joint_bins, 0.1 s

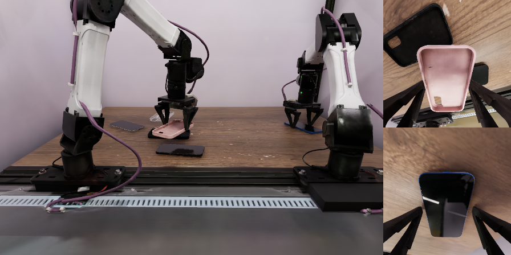R joints -13 133 103 -63 -1 -36, 420 -398 15, -4 3 -100, 39 -92 -4, 88. L joints -41 104 73 -60 0 -14, 240 97 71, -1 4 -100, -46 -89 -3, 75. Camera -477 36 303, 95 1 -32, 1 -100 0

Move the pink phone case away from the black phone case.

128 128 128 128 128 128 255 121 136 139 125 127 122 188
